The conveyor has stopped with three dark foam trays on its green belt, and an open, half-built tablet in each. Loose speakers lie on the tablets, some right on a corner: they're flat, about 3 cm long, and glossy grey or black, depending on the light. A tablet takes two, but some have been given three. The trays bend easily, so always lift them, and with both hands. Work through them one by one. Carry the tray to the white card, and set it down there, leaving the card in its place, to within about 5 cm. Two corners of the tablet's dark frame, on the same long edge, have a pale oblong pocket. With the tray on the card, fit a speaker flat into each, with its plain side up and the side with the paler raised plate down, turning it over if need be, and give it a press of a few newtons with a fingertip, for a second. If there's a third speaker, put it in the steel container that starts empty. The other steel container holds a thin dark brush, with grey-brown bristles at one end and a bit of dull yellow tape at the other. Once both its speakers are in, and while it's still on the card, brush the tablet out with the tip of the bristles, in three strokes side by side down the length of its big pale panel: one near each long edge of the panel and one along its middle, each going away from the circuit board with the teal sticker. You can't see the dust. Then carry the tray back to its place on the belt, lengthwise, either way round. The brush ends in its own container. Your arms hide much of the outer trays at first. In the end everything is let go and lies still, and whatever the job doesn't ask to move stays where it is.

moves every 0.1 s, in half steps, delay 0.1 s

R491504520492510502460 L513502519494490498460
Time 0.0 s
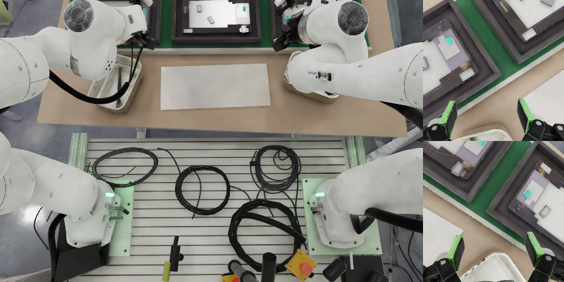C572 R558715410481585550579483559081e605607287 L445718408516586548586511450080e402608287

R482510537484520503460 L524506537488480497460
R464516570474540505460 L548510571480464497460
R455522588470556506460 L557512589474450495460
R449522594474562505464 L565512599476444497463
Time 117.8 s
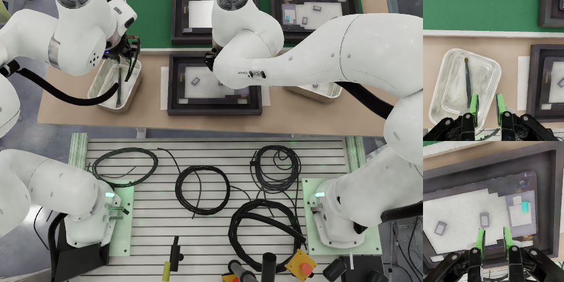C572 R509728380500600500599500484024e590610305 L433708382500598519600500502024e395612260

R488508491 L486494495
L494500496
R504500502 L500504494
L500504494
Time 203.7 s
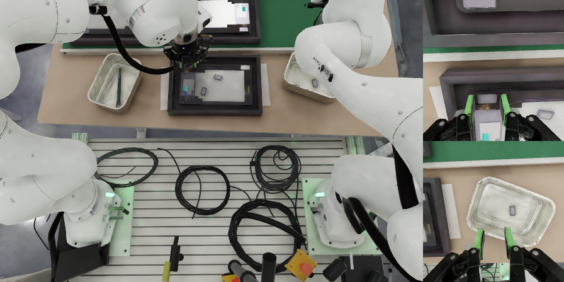C572 R574707384500599517600500502027e593615258 L480736394500600500600500498034e398618326

hold
hold
hold
hold
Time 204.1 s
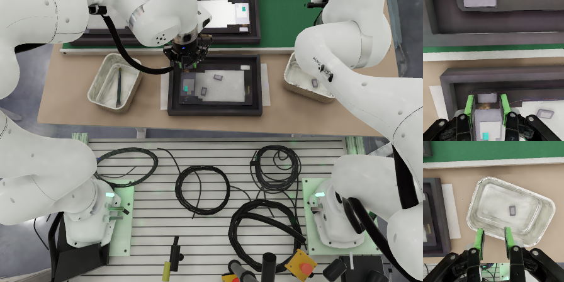C572 R574707384500599517600500502027e593615258 L480736394500600500600500499034e398618325

hold
hold
L500500502500500500465
L502500502500500500465
L502502502500500500467
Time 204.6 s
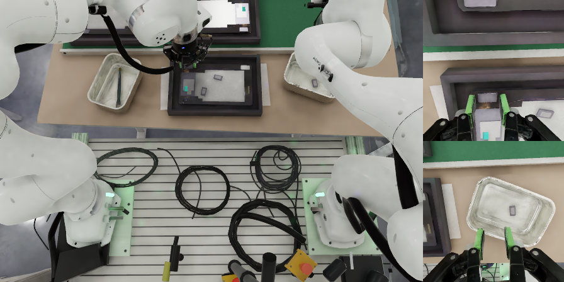C572 R574707384500599517600500502027e593615258 L480736394500600500600500499023e398618325

L500504502500500500476
L500508502500500500485
L502508502500500500494
L504510500
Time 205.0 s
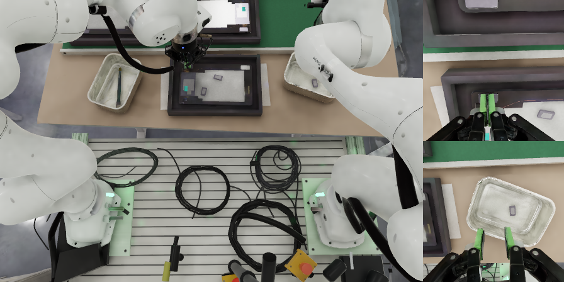C572 R574707384500599517600500502027e593615258 L480737394500600500600500498000e397618326

L502508502e487510517
L502506502e485510517
L502506502
L502504502
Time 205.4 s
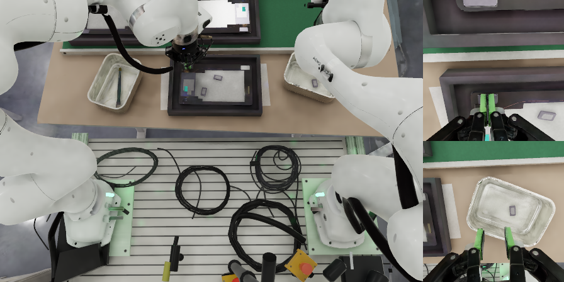C572 R574707384500599517600500502027e593615258 L480737394500600499600500499000e396619328

L502504502
L502504502
L502504502
L502504502
L502504502
L502504502
L502504502
L502504502
L502504500
L502504500
L502504500
L502504500
L502490500500500500527
L502476500500500500527
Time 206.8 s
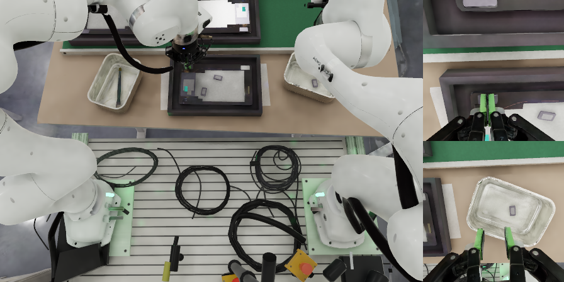C572 R574707384500599517600500502027e593615258 L481737394500600500600500499001e396618327

L507452488500500500525
L509436476500500500516
L516436465500500500508
L518444461
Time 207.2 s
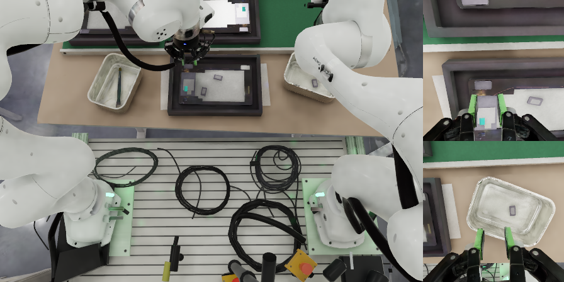C572 R574707384500599517600500502027e593615258 L483726390500600500600500499026e396616321

L514464469
L505476480
L500490492
L500496496
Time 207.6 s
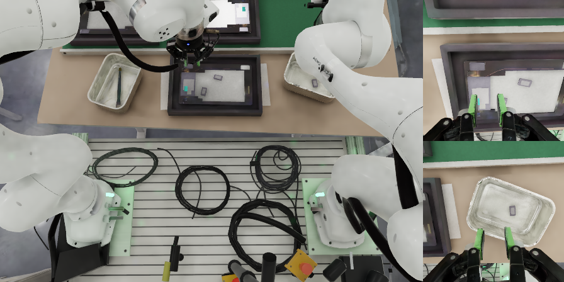C572 R574707384500599517600500502027e593615258 L485720386500600500600500498026e396614317

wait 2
L502498498e500500498
L502490498e500498492
L504480496502502498500e499494484
L506470496504502496500e499490474
